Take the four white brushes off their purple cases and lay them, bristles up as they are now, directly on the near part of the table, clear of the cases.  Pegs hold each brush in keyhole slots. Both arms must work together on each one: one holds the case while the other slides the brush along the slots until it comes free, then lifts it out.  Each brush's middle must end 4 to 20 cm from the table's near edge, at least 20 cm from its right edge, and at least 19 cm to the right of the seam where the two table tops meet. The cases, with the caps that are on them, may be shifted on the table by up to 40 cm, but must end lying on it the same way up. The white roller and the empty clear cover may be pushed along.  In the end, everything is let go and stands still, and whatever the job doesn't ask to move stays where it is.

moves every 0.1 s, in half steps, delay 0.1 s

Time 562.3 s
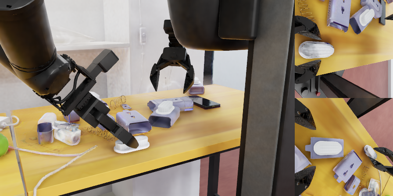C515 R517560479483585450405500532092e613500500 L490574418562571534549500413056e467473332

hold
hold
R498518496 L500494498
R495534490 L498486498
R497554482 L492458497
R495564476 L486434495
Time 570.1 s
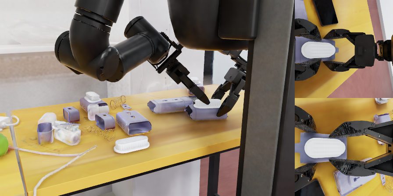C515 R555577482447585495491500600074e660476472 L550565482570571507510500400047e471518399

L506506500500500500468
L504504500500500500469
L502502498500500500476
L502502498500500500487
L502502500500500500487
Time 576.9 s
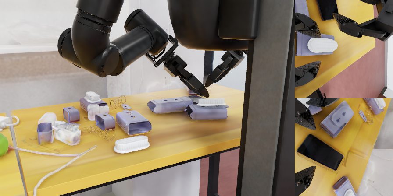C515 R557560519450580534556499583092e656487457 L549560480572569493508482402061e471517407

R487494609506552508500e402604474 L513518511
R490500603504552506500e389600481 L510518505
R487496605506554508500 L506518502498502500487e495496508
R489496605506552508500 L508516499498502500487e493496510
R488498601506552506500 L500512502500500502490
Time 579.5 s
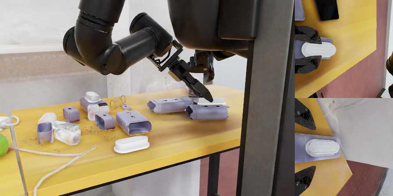C515 R555571578503571571600500496092e606518467 L553563482572569492510479403028e471516412

R499530510 L502480504e489494513
R500520506e517494515 L502482504e489492513
R498508504502500500461e523492517 L498490502
R502504502502498500461 L500496500
R498502498500498500467
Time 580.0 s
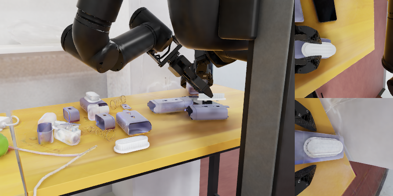C515 R556576580503570571600500496081e608517470 L553560483572569492510479403028e469515414

R500502498500500500480
R500500498500500500480 L504498500
R500502498500500500480 L504498500
hold
L502494502506496502490
L500490502512490503490
L481486485522484505490
L460480470531482508490
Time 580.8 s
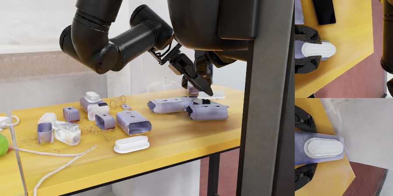C515 R556577580503570571600500496074e608517470 L552558484571571501515487402028e468515410

L428496438520506505490
L410512413510530499490
L406546412504538502490
L430564406498544502490
L466568408496542502490
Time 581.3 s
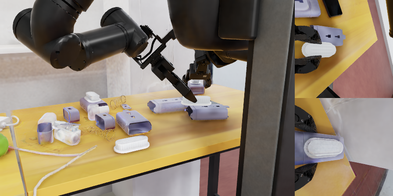C515 R556577580503570571600500496074e608517470 L536561466571571498497501400028e453509390

L491564418498538502490
L507548445498526500490
L504538472498512500490
L501522492
L500514498
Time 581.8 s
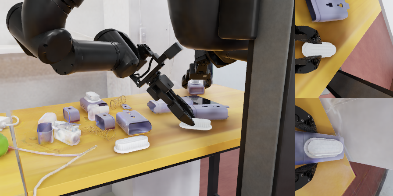C515 R556577580503570571600500496074e608517470 L534573451568570481473500404027e450506389

L500506502500500500531e510506497
L500504502500500500531e508506496
L500502502500500500525
L498502500500500500510
hold
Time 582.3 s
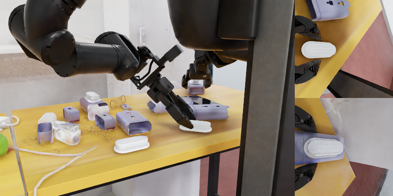C515 R556577580503570571600500496074e608517470 L535574451568570480473500404056e451507389

hold
hold
hold
R500494500500500500506 L498492500
R500486500 L496484500
R497472490500492500500 L492458502
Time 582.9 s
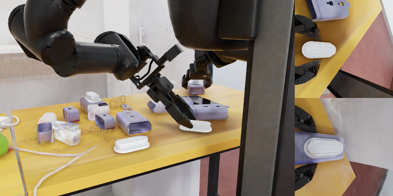C515 R556577579503571571600500496074e610517470 L534574451568570480473500404057e451507389

R495456484502484502500 L488436505
R494460468504468502500e578478497 L486434507502500500508
R491472448502452500500e602466496 L487444509502500502508
R490488435502442498500 L492468504502500502506
R484490433502440500500 L498486504
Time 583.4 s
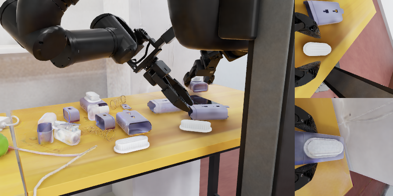C515 R553571569482571568597501525074e624512469 L532561451568571480473499404063e448504388

R482492435502440498500 L498496500
R474492439504440500500
R468492444504440500500e554448525
R468494442502440500500e540452532
R463492448502442500500 L498500502
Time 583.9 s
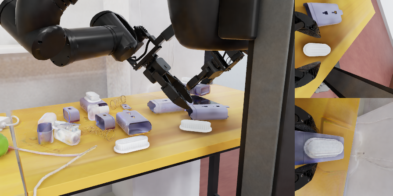C515 R546571551449571548569501573074e644498473 L532560451568571481473500404064e447504388

R459492452502440500500 L498500504
R453492459502440500500 L490500529500490500500
R452492467504440500500 L481500553500484500500
R444490469504440502500 L471500588500474500500
R442490472502440502500 L465498612500466500500e526522528
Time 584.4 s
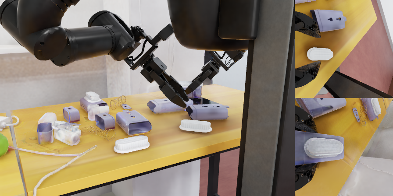C515 R536572537431571513520501598074e645491485 L529560459569571486481499402064e448505390

R436490476502442502500 L460498623502464500500e530524532
R431488478504442502500 L461498621502464500500
R427496483502442502500 L461500621500464500500
R427504487502444502500e400534542 L462498623502464500500
R444512498502460502500e416528527 L462496623502464500500
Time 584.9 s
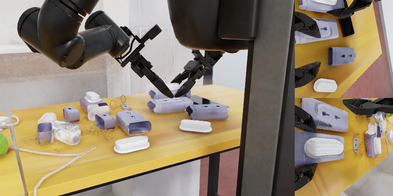C515 R521573528434571475466501594074e630495496 L519560488570571509513500401064e454509400

R460516505502476502500 L461496621500464500500
R482516507502490502500 L461496621500464500500
R490508507 L461498617502464500500e540510560
R496502506 L472498590502474500500e535506548
R496500506 L482498565500482498500
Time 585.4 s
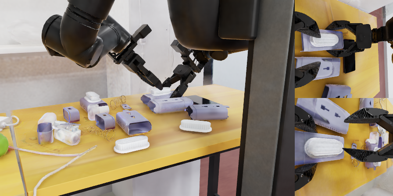C515 R514577527438570465451500587074e618499500 L509560517564571530543500410064e461511413

R498500506 L490498537500490500500
R498500504 L495498514
R500500504
R500500504
R500500504
R500500504
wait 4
R500500500500500500490 L506506504500500498488
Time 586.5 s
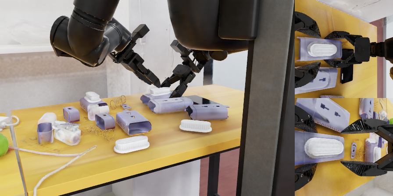C515 R514577527438570465451500587074e617499500 L507560524562571534548500413064e464512417

L510510507500500498488
L517516509500500500491
L521520509
L522522507500502500491
L518518505500502498491
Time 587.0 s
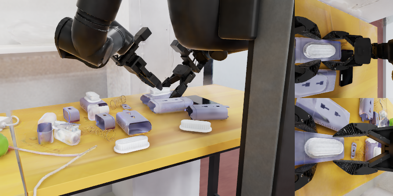C515 R514577527438570466451500587074e617499500 L510563526562571535549500413052e465512419

L512512503498500498493e493494508
L508508501e486492507
L502506500500502502469
L502506496500502502469
L502504496500500500476
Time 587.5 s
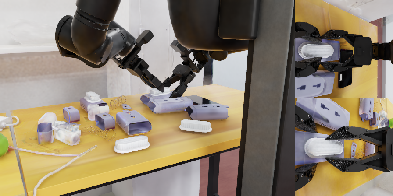C515 R514577528438570466452500587074e617499500 L512565528562570535549500413033e465511421

L500504498500500500487
L500504498500500500487
L500504498498500500487
hold
L500504498
L500504498
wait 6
L502502500
L504500500
L508500503
L514500505
L512500505
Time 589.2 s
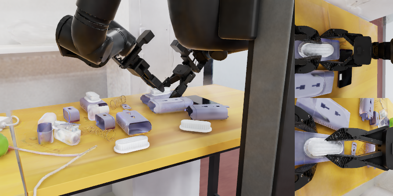C515 R514577528438570466452500588074e617499500 L513565528562570534549499413027e465511421

L506500502e488494505
L504498500e484492503
L502496498
L502496498
L502496498
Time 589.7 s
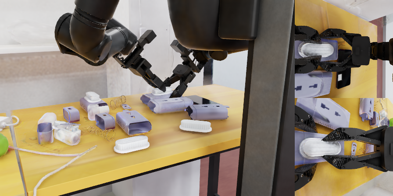C515 R514577528438570466452500587074e617499500 L514565529562570535549499413027e464510423

L502496500
hold
hold
hold
hold
hold
L504498502
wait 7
L498498500
L498496500
L496494500
L498492500
L498492500
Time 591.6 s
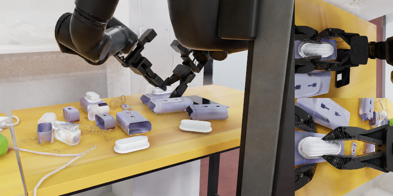C515 R514577528438570466451500587074e617499500 L515564529562570534549499413027e464510423

L498494500
L496498500e486494501
L496500500e486494501
L494502498
hold
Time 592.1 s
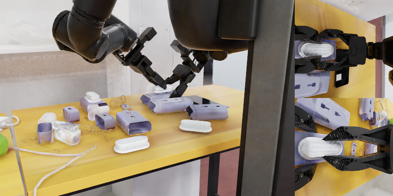C515 R514577528438570466451500587074e617499500 L515563529563570534549499413027e463509423

hold
hold
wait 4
R500500502500500500519 L500496500
R500500502500500500519 L500494500
R502490502500500500515 L497488484
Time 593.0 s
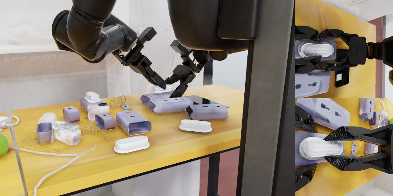C515 R514577527438570466451500587081e618499500 L515562529562570534549499413028e462509422

R502480504500500500507 L494484466
R506448508 L488490429
R511420511 L482496397
R509418513 L482502377
R507430512 L486502373
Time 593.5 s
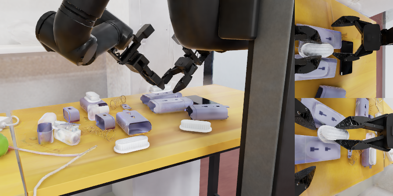C515 R516567528439571465452501588092e622496501 L512560513562570534549500413028e457510408

R502458508 L492502370
R500480506 L492502370
R500494502 L498502370
R500496502 L500502370
R498496502 L506502367
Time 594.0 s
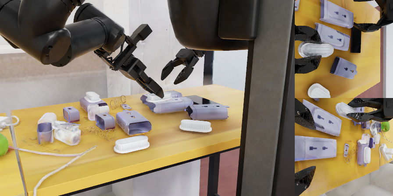C515 R517560529438571466451500587092e625493502 L510560481562570535549500413028e451503377

R498496502 L508502367e494426380
R500496502 L516504365e497412390
R500496502 L518508365
L522526366
L524542368
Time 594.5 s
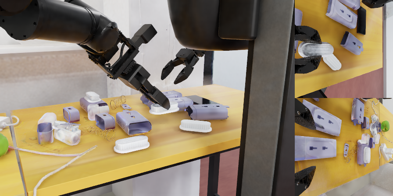C515 R517560529438571466452500587092e625493502 L513561449562570536549501413028e448484351

L520550397
L513550425
L506542466e519506485
L505536484e523518489
L502522500
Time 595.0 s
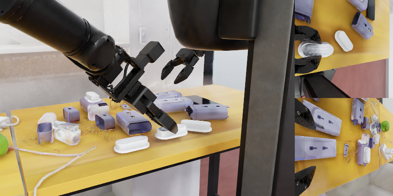C515 R517560529438571466451500587092e625493502 L517571431562571534548499412028e448474344

L500514502
L500506500502500500530
L500504500502500500530
L500502500500500502525
L500502498500500500510
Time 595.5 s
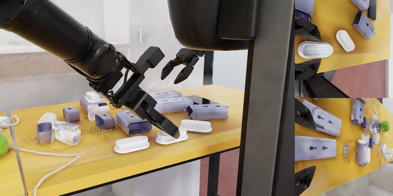C515 R517560529438571466451500587092e625493502 L517574431562570535549500413051e450476344

hold
hold
hold
hold
L500492500
L498486498
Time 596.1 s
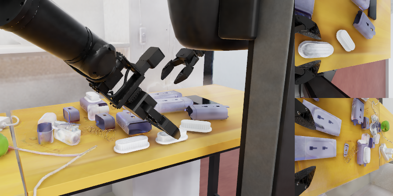C515 R517560529438571466451500587092e625493502 L517574431562570535549500413057e449475344

L486458503498500502500
L476436505498498504500
L456434533499494510536
L441446548493492512536
L432466570493486514528
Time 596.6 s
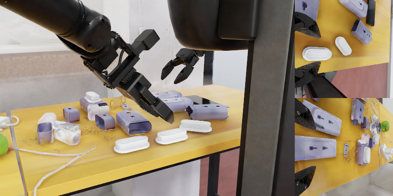C515 R517560529438571466451500587092e625493502 L511563433558574534552498415072e444469345

L427484583495480516512e507554520
L429490589495474514500e518576525
L434490590495468512500
L436490590495464510500
L438490590495460508500
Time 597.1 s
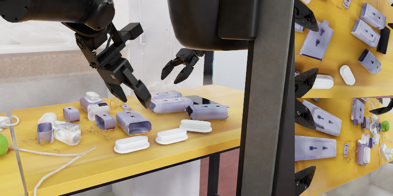C515 R517560529438571466451500587092e625493502 L491561452539584538571499430093e447483352

L436490592494456506500
L436490592494452504500
L434492592496446504500
L436492590506446498500
L461492557496464500500
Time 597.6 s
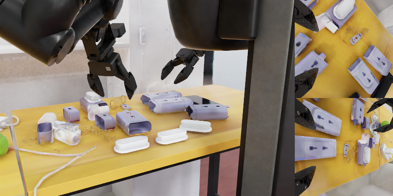C515 R517560529438571466451500587092e625493502 L474561472516588545594500466093e455505372

L449494551488454503500e438488600
L424486569484434505500e453498621
L397478591484406503500e474508628
L383468612486386499500e486510631
L382468604486382497500e490508621
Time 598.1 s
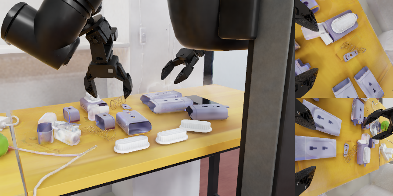C515 R517560529438571466451500587092e625493502 L467564483503588547600500493093e454508384

L387476585482386495500e495506611
L411488548480412493500e491498583
L445498517482444493500e487492551
L482502505492482499500
hold
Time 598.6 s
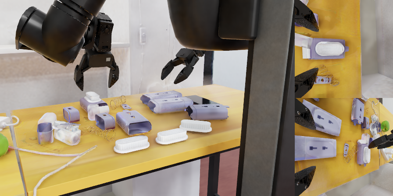C515 R517560529438571466451500587092e625493502 L452560496482591537589499546093e453509398

hold
L496498502
L496498502
hold
hold
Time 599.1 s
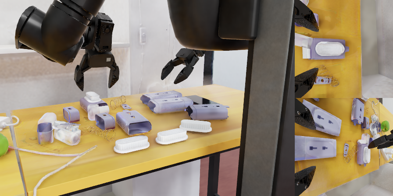C515 R517560529438571466451500587092e625493502 L452560496481591536589500546093e453509399

hold
L496518504500500500493
L492534506500500500493
L493552508500500498494
L493562512
L497558508
L501548508
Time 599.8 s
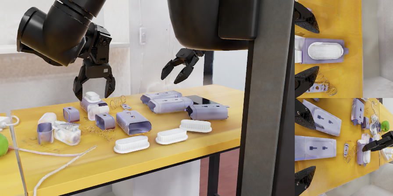C515 R517560529438571466451500587092e625493502 L449571499481591537588500547086e453509399

L501530508
L500518506
L502508504500500500468
L504504502500500500468
L504502502500500500473
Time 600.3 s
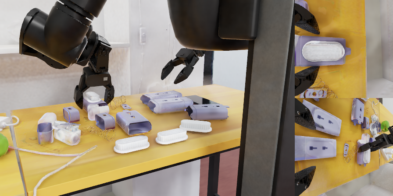C515 R517560529438571466451500587092e625493502 L448577500481591536588500547078e454509400

L502500500500500500480
L502500500500500500480
L504500500500500500480
L502500500
L502500502
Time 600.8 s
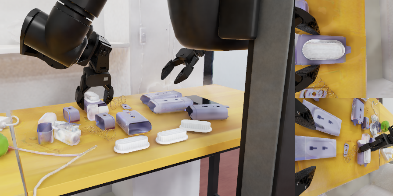C515 R517560529438571466451500587092e625493502 L448577500481591536588500547074e454509401

hold
L500500504
L497500508
L489498521
L482496531
L484496527
L489496519
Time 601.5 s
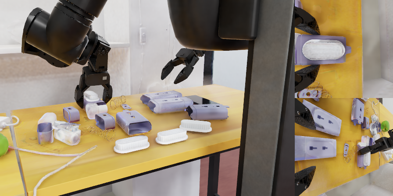C515 R517560529438571466451500587092e625493502 L447576504481591536588500547074e454509404

L495498508
L498498504
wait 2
L496498502
L496498502
hold
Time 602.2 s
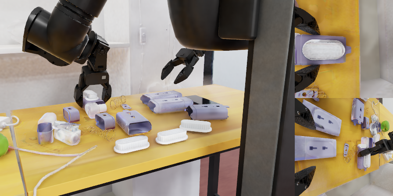C515 R517560529438571466451500587092e625493502 L446576506481591536588500547074e453508406

hold
hold
R500500500500500500495 L500500504500502500506
R500500500500500500495 L502500508500504500500
R500500500500500500492 L505498522500514500500
R500500500500500500492 L508498536500522500500
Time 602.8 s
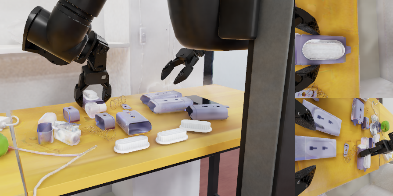C515 R517560529438571466451500587088e625493502 L446576507482591537590500544074e452507408

R500500500500500500492 L505496540500530500500
R500500500500500500492 L502498538500534502500
R500500500500500500492 L498498532500536502500
R500500500500500500492 L500500528498538502500
R498500500500500500492 L493498520498540504500
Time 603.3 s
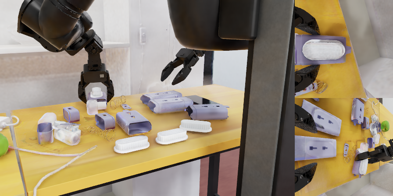C515 R517560529438571466451500587076e624493502 L449576517495591541599498516074e446500417

R498500500500500500492 L493498516500542502500
R474500494500502500492 L491500509500544502500
R451500487500502500494 L488502505498546504500
R410498474500502502500 L488502497498548504500
R388498471500506500500 L486502493500550504500
